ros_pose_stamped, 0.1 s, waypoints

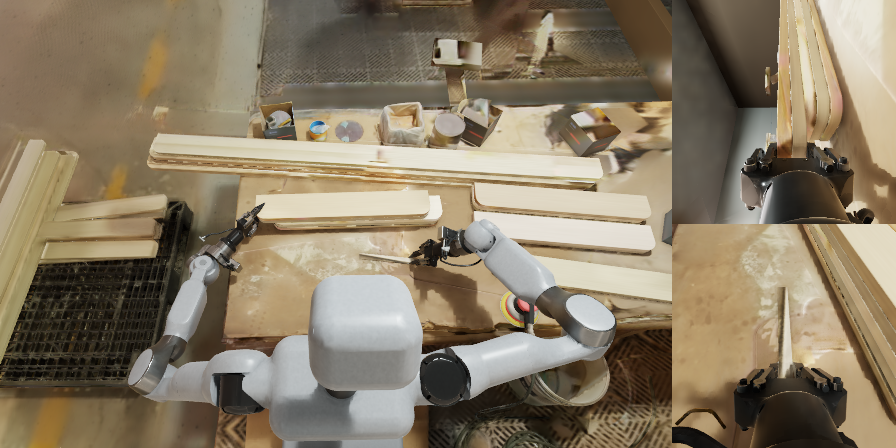R 422 -250 11, 9 56 -82, 99 -15 1, 21. L 606 264 77, 79 -61 0, 0 0 -100, 38. Camera -83 0 1254, 47 0 -88, -1 -100 -1
right_pose: {position: {x: 0.4216, y: -0.2499, z: 0.0108}, orientation: {x: -0.722, y: -0.624, z: -0.229, w: 0.193}}
right_gripper: {position: 0.0210}
left_pose: {position: {x: 0.6062, y: 0.2636, z: 0.0767}, orientation: {x: -0.312, y: 0.634, z: -0.636, w: 0.311}}
left_gripper: {position: 0.0382}

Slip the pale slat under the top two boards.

right_pose: {position: {x: 0.4167, y: -0.2448, z: 0.0257}, orientation: {x: -0.723, y: -0.623, z: -0.229, w: 0.191}}
right_gripper: {position: 0.0074}
left_pose: {position: {x: 0.6062, y: 0.2630, z: 0.0763}, orientation: {x: -0.313, y: 0.635, z: -0.634, w: 0.310}}
left_gripper: {position: 0.0283}
